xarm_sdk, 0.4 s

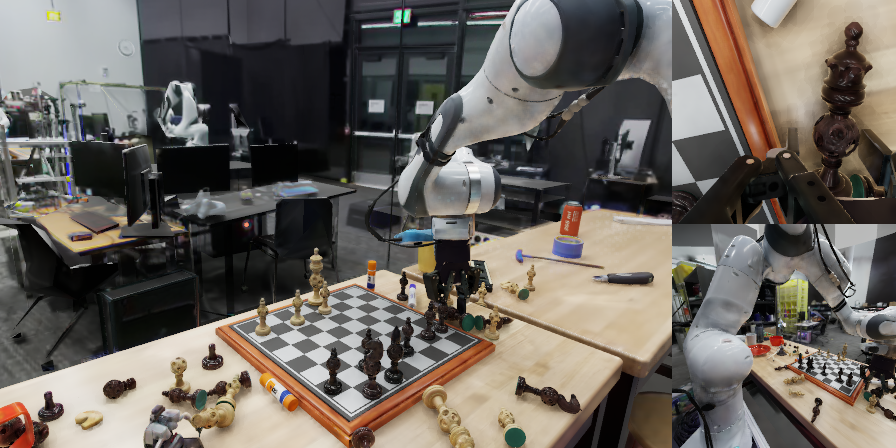R 492 -274 22, -13 5 -99, -26 -96 -1, 44. Camera 58 465 412, 72 -65 -24, -67 -74 3
arm.set_servo_cartesian([491.7, -274.1, 22.0, -179.1, 7.9, -15.2])
arm.set_gripper_position(450)

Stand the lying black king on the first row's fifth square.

arm.set_servo_cartesian([497.5, -277.3, 17.0, -179.9, 12.3, -15.3])
arm.set_gripper_position(454)
